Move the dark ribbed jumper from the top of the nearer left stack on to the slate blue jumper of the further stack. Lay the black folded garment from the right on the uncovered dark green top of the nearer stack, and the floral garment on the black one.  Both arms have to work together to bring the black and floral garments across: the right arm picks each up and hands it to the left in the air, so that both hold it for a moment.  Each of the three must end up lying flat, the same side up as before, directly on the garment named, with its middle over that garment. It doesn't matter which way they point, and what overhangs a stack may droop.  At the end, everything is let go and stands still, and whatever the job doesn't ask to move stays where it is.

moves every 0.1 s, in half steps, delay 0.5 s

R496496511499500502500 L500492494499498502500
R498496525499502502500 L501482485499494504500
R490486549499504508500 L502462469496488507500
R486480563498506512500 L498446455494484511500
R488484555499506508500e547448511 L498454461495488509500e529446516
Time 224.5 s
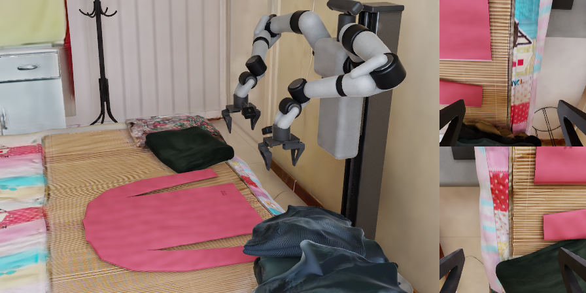C521 R522678744502600500405502469089e554589812 L550677656503600499594498534089e616589621

R488484557499506508500e550448508 L499454460492486510500e529444520
R484480562498506512500 L497444457492486512500
R477476577499508515500 L489430450492484516500
R492492556502506507500 L497456463495488509500
R495494553500506506500 L499460466496490507500
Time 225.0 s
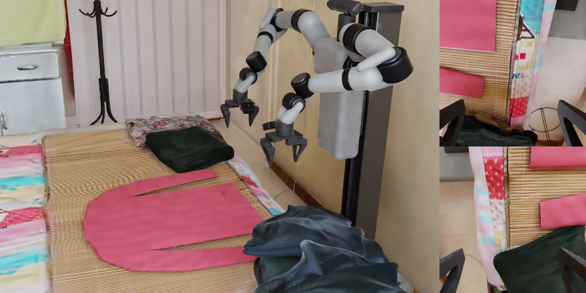C521 R520676751496600499405496470089e560584816 L551672653500600499592501539089e620585622

R491488560497504510500 L499452464495486509500
R485482584498510512500 L498436449493482515500e541460528
R491490560502508507500 L499456466494488511500e526468523
R493490553500506506500 L500462462493488508500
R491488558498504508500 L497458457492486510500
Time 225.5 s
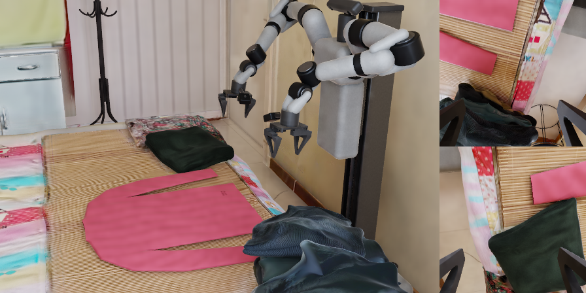C521 R516670764486599497404486474089e574573819 L551660642492599493586511550089e629574626

R485482584500510513500 L505458447492480510500
R493490559502508507500 L504468457493486508500
R498492550498504506500e535500501 L507474458492484506500
R491490558497504510500e540502500 L510476451492480506500
R477476577499508515500 L512470437489476509500
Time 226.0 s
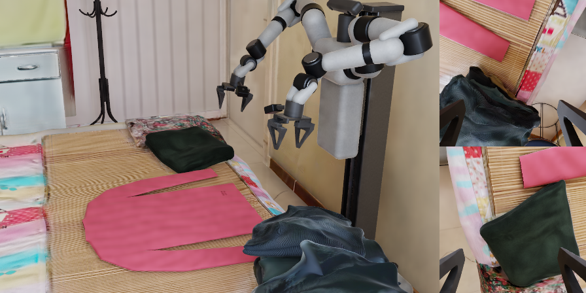C521 R512666777478597495405477477089e584568819 L551651634486598488579518558089e635568630

R477476543500504513500 L509476454491484508500
R491486547499504508500 L511480459492484506500
R487484559499504510500 L512478449492480506500
R483480583500508513500 L515472434489476507500
R490486556499506508500 L511480455492484506500
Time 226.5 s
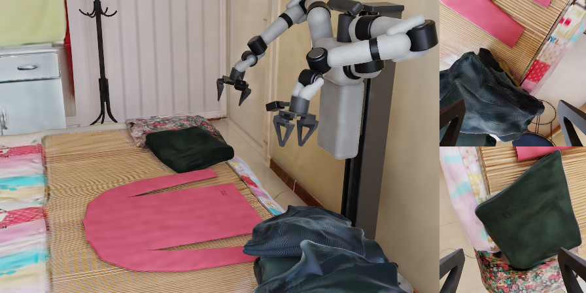C521 R509663792469595495406469483089e594566819 L553645623482596481569526567089e640567632

R491488546498504508500 L511480455492482506500
R491488547498504508500 L514476446491478508500
R490486558499506508500 L514474437489478509500
R496492537501506504500 L512484464494486504500
R498496518 L509486473495488503500
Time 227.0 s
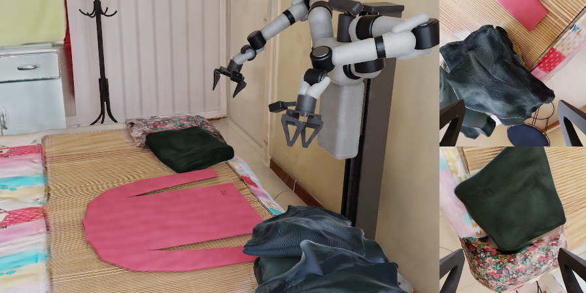C521 R505658804460592495409460486089e598565819 L555642613481594472558533574089e642566633

R499498515499502502500 L507484471494488504500
R499498516 L506484468494488504500
R501500517 L506488475497490503500
R499502515500502500500 L507488477497492503500
R501502511 L506490483497494501500
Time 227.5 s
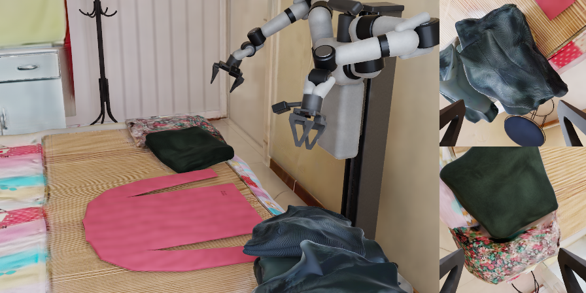C521 R502654814454589495412454489089e600564819 L558638602481591463545541579089e643565634

R502504507 L505490485497494501500
R503502503 L504490487497494501500
R503504505 L504492487497494501500
R503504505 L504492487497494501500
R503504503 L504492487497494501500
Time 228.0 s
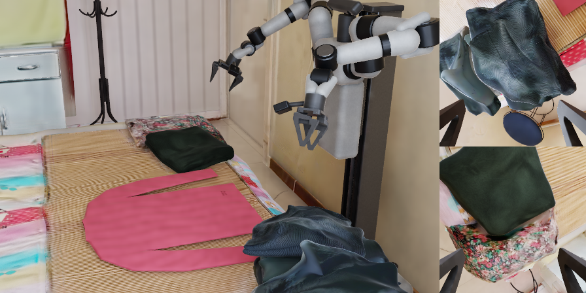C521 R501653817452588495413452489089e600564819 L559636596482589459539545581089e643565634

R501502503 L502494492
L501496496
L501496496
L501496496
L501496498
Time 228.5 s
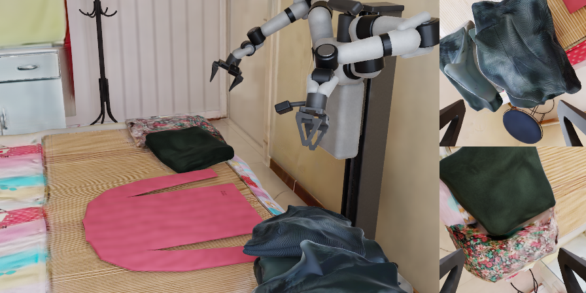C521 R501654817452588495413452489089e600564819 L560635593482589457536546581089e643565634

hold
hold
hold
L496502499498502499500e496500499
L484504492494504500500e486504491
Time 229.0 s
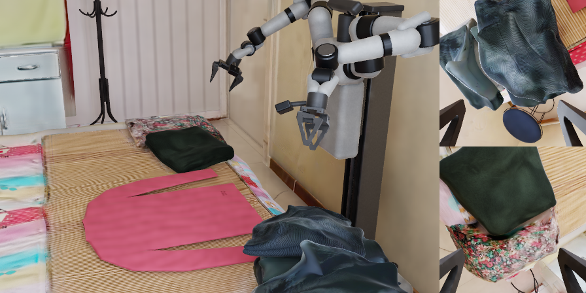C521 R501654817453588495413452490089e600564819 L560634592482588456534547581089e643565634

L465510486486508498500e470510482
L444518479478514497500e451520471
L425528484475518498500e438532465
L409536487473520499500e427546459
L396548495472524501500e419564459
L384560508471526505500e414582459
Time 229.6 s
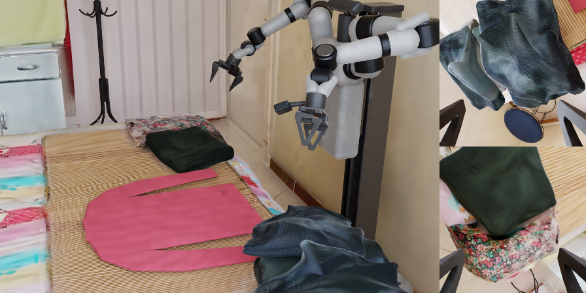C521 R501654817453588495413452490089e600564819 L559634592482588456534548581089e643565634

L381568522473524512500e416602466
L383576537475522517500e420620474
L393580545478518522500e431638486
L410586549481512525500e443652500
L433586550484504529500e457660515
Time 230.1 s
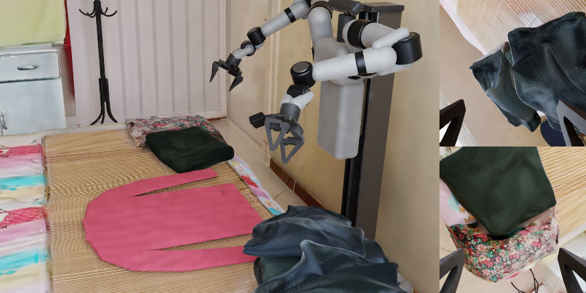C521 R501654817453588495413452490089e600564819 L539639587474575440545565561089e627574625

L462588546486496529500e475664532
L490584537487488527500e491662547
L519584525488480523500e505654561
L545582517487472521500e518642573
L568580512486468517500e528626581
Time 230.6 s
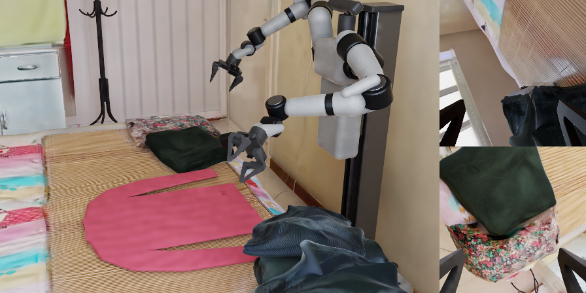C521 R501654817453588495413452490089e600564819 L511653594451552430538585536089e609604620

L587578510486466510500e535610585
L598570509486466504500e540592585
L598562509487468500500e541574581
L594552510488470498500e535558573
L581540510489476496500e531542561
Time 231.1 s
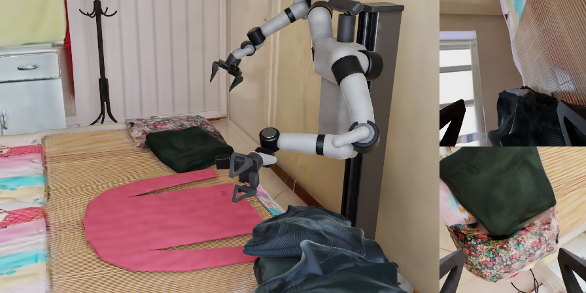C521 R501654817453588495413452490089e600564819 L509669600451528417511596525089e607641631

L562530510491482495500e523528545
L538516506494490498500e514516528
L514502502e504506512
L500496500
L496494501
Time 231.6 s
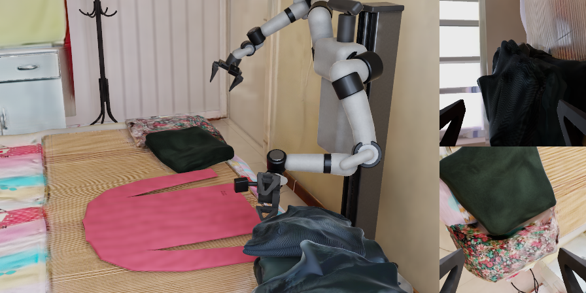C521 R501654817453588495413452490089e600564819 L532684600476514404501599514089e616663651

L497492501
L498492499
L498494499
L498496499
hold
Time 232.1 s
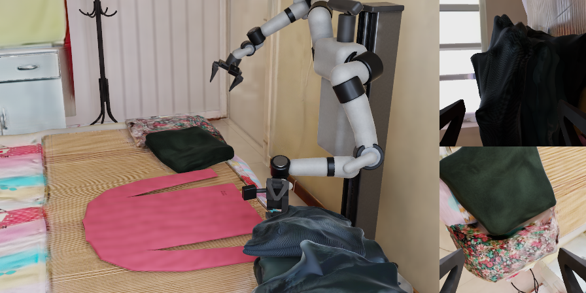C521 R501654817453588495413452490089e600564819 L541689601485512402502599511089e620667657

hold
hold
L497498495
L497498491
L495498477
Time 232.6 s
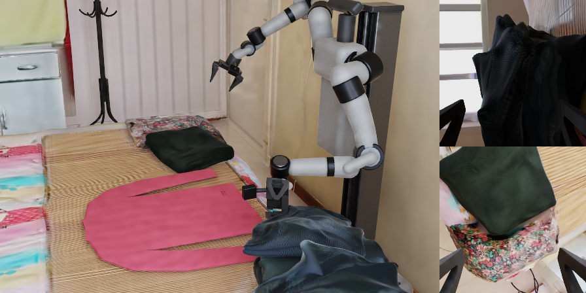C521 R501654817453588495413452490089e600564819 L541688601485510402502599510089e620667657

L494498468
L492494455e491502501
L489494450e487504506
L491498451
L490506455
L490498455
L488492460e482504509
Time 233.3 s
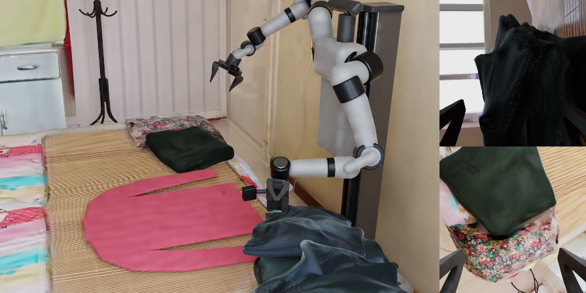C521 R501654817453588495413452490089e600564819 L540687597485509402502600509089e619666656

L490498473e486508518
L494504485
L496514499505500497460
L498508499503500499460
L499504502503500499460
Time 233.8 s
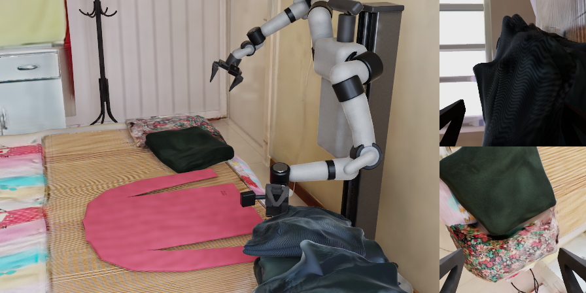C521 R501654817453588495413452490089e600564819 L538685585485508401502600508089e617666656

L499504502503500499460
L497502501500500500461
L497500501500500500468
L500502500502500501468
L500500500500500500468
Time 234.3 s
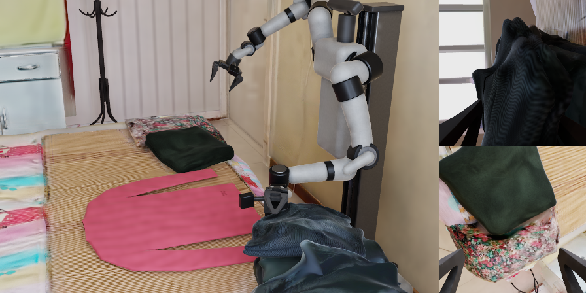C521 R501654817453588495413452490089e600564819 L537685582485509402502600509055e616667658

L498492499
L500484500
L498460499496500501490e504500499
L499438497491500501490e504496493
L498416493491500503490
L499404485491500503490
L492384472489500503490
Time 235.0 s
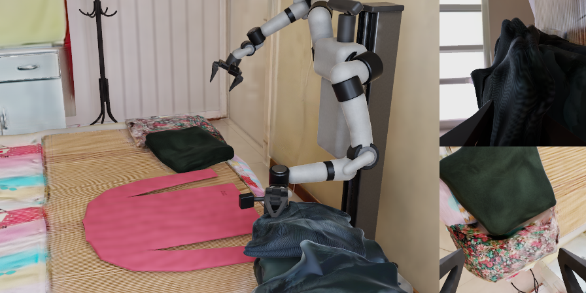C521 R501654817453588495413452490089e600564819 L537686582485510402502599510033e616667658

L490370467486500504490
L492362461486500504490e496454442
L492360461484502503490e497458453
L493378464488502504490
L492386468487502502490
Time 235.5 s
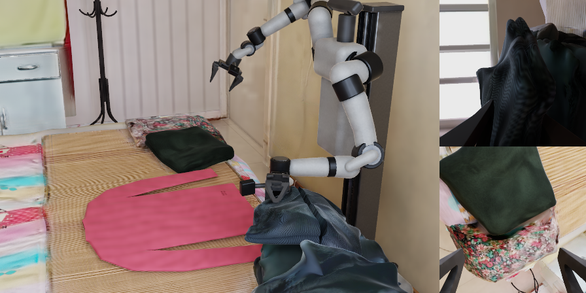C521 R501654817453588495413452490089e600564819 L538672580485508401503600507033e618663651

L495406475489500503490
L499426485491500503490e493502502
L500460494494500504490e494520517
L500484500
L497498503
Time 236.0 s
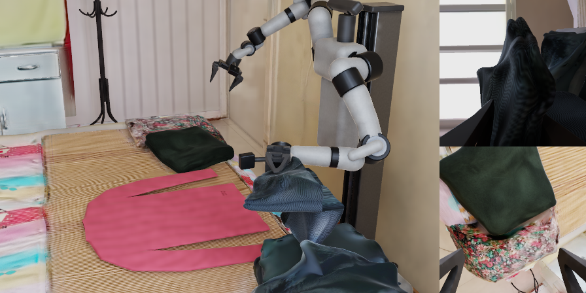C521 R501654817453588495413452490089e600564819 L536646572485502401502600502033e617653638

L497490501
L497486501
L497486501
L498488499
L498490499
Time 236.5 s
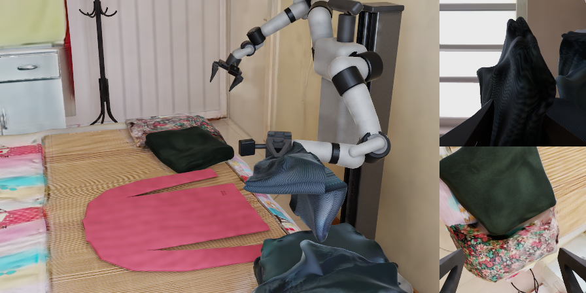C521 R501654817453588495413452490089e600564819 L536636569485499401501600499033e617652637

L500492500
L500492500
L501494498
hold
hold
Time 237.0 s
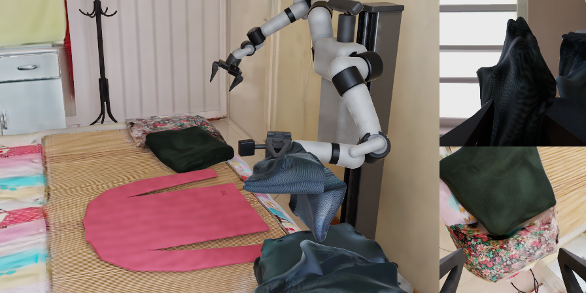C521 R501654817453588495413452490089e600564819 L536636569485498401501600497033e617652637

hold
hold
L504500489
L507502477
L517500453501500498490e511516512
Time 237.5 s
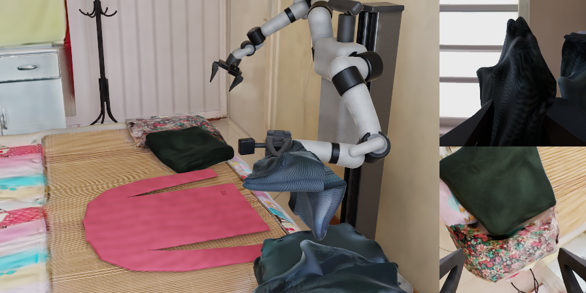C521 R501654817453588495413452490089e600564819 L536635569485497401500600497033e617652637

L522508438503502497490e515516513
L522514452
L517520455505502497490
L519514443505504497490
L530506428504500499490
L516508457
L514510458503502497490
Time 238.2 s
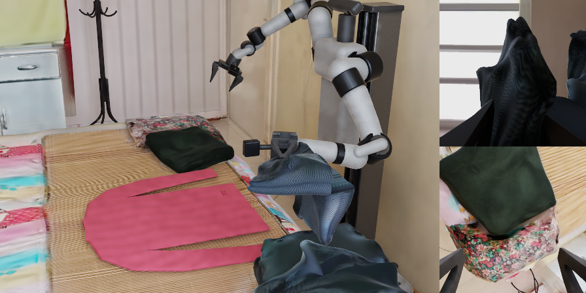C521 R501654817453588495413452490089e600564819 L539633559484497401500600497033e618653637

L514504444503504499490
L528498427503502499490
L517498455
L511496459
L514498446502504501490
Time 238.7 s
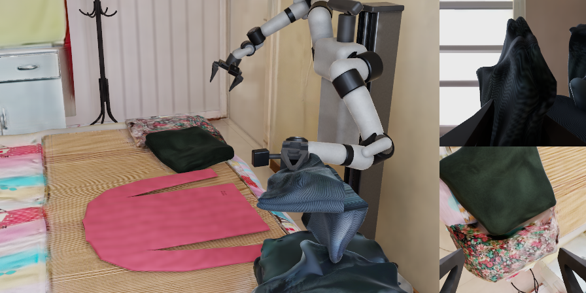C521 R501654817453588495413452490089e600564819 L543636547482502402501600502033e620653637

L527496425
L517492453
L510492457502502501490
L514494444
L531494426503500499490
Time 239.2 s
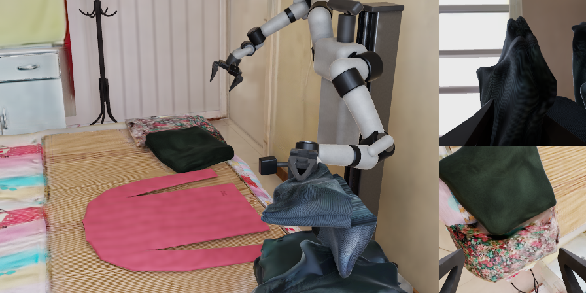C521 R501654817453588495413452490089e600564819 L547637533479504402502600504033e619650635

L519488454
L509498459502502501490
L511514449504504501490
L517518455
L506534477505502497490
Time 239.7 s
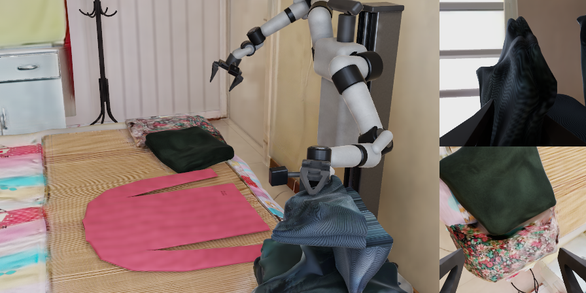C521 R501654817453588495413452490089e600564819 L552638519478508403503600507033e616646631

L492550487507504498490
L496544492507502498490
L489548507509500499490
L480570517513500498490
L484568516511500497490
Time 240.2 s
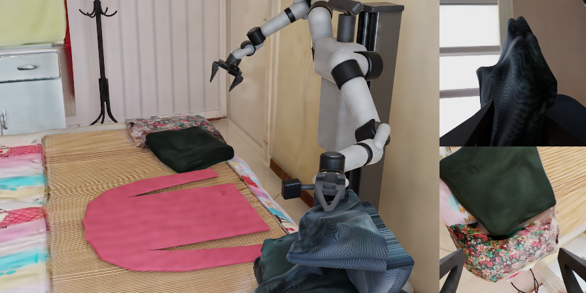C521 R501654817453588495413452490089e600564819 L557641507478511403503599510033e613640628

L484584524516500497490
L481602532520498496490
L486598529520498496490
L494610525523498495490
L508620521523494493490
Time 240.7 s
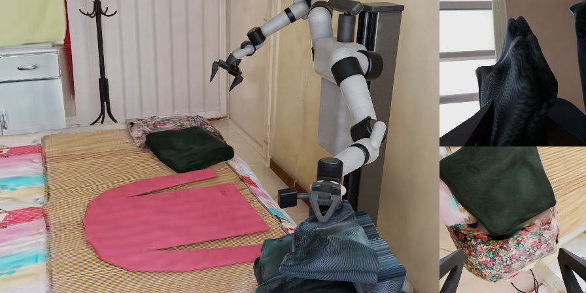C521 R501654817453588495413452490089e600564819 L554647506476513404504599512033e609638627

L508626520526496492490
L497594516521500494490
L497554503513500498490
L494532500508500501490
L492536506506500500490
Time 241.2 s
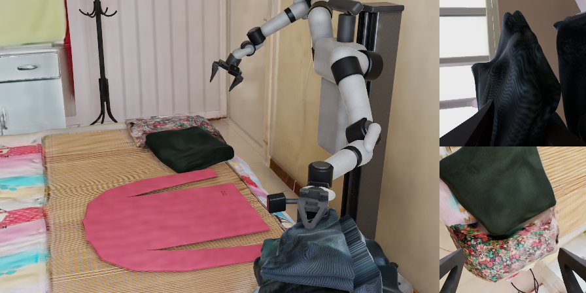C521 R501654817453588495413452490089e600564819 L549657510475519405506598518032e605639629

L492542510507500498490
L494536511507502498490
L496532511507502498490
L496530511507502498490
L496528511505502497490
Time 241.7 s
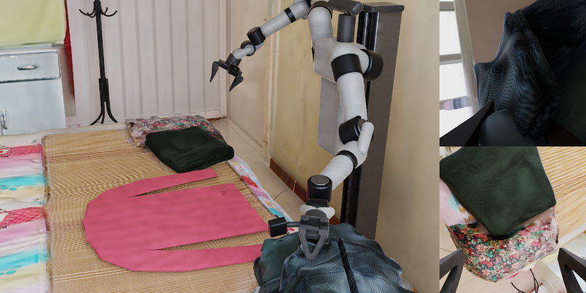C521 R501654817453588495413452490089e600564819 L550672511478531407508595530032e601638630

L498524512505500497490
L498520512505500497490
L499516510505500497514
L506518508508500496506
L509514511508500496519
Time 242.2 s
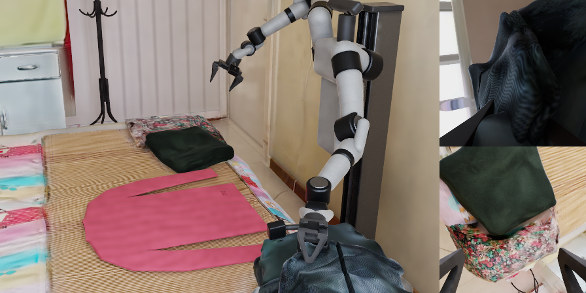C521 R501654817453588495413452490089e600564819 L550675511478531408508595530032e597635629

L513512517507498498513
L519518533509498497513
L525524546513498494506e577542508
L529526560515498494505e587538512
L533526568515498492500
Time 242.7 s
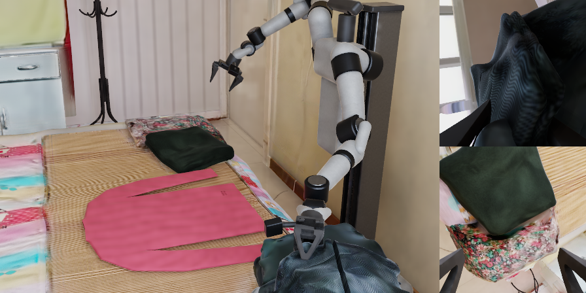C521 R501654817453588495413452490089e600564819 L547673512476532408509595531040e600638630

L529518573513502494510
L534510570510504495509
L528516556508504496506
L529504566503508497515
L531486584499512497515
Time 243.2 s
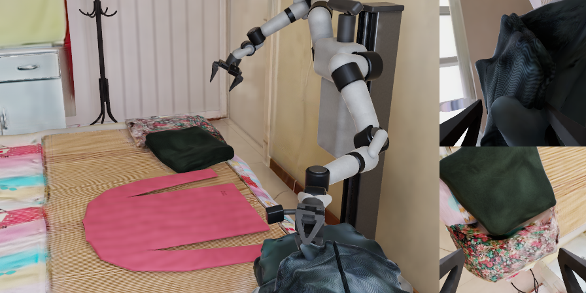C521 R501654817453588495413452490089e600564819 L549670522477536410509593535056e615646632

L520484587496516499518
L509506576501516498511
L505518561503514497507
L485514558503518499500
L469520561502522501500
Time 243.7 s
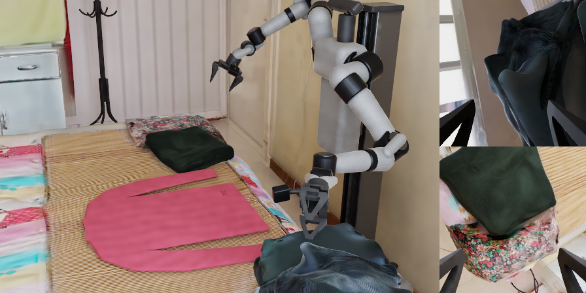C521 R501654817453588495413452490089e600564819 L553662537470535411511594533073e631651637

L469524555501520503500
L468522553501520503500
L461524555501524503500
L459522556501524503500
L460530556502522501500
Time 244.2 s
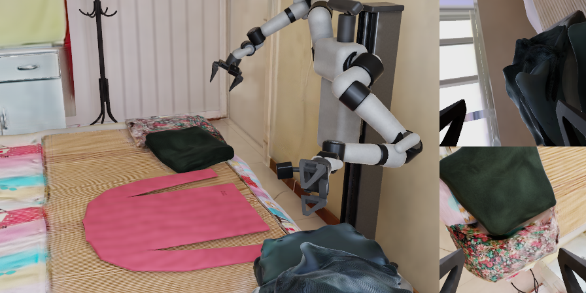C521 R501654817453588495413452490089e600564819 L552654552459529414514596525087e643653642

L457532562502524501500
L459532560502524501500
L464536560504524501500
L460538563504526501500
L462540563504526501500
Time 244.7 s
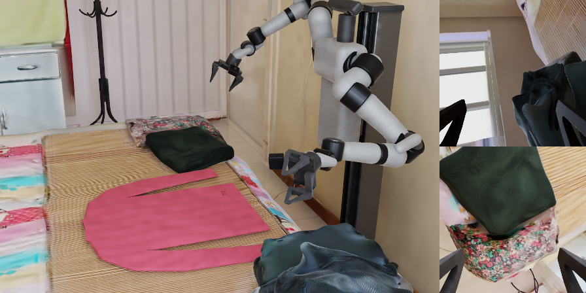C521 R501654817453588495413452490089e600564819 L541652566439521423514598516087e645655645

L464542564504524501500
L466544565504524501500
L466546565504524499500
L466542560502524501500
L465544562502524501500
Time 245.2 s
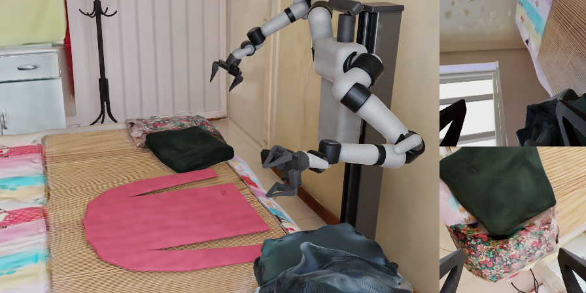C521 R501654817453588495413452490089e600564819 L529654580423516438513599509087e646655645

L465538562502524501500
L466534560501524503500
L464534560501524503500
L466536560502524501500
L469528563502524501500
